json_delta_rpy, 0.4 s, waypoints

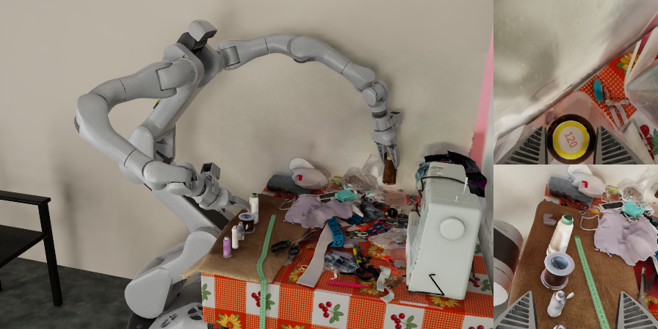R 230 -251 162, 20 77 -60, 97 -6 26, 87. L 702 362 168, 24 29 -93, 78 -62 1, 52. Base. Camera 735 -1660 865, -29 89 -34, 95 31 0

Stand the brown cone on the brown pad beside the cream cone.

{"right": {"position": {"x": -0.1, "y": 0.0, "z": -0.1}, "rotation": {"roll": -0.1, "pitch": 0.1, "yaw": 0.1}, "grip": 0.74}, "left": {"position": {"x": -78.8, "y": -95.0, "z": 25.6}, "rotation": {"roll": -10.7, "pitch": -1.7, "yaw": 21.9}, "grip": 0.38}, "base": {"forward": -0.1, "left": 0.0, "turn_left": 0.0}}
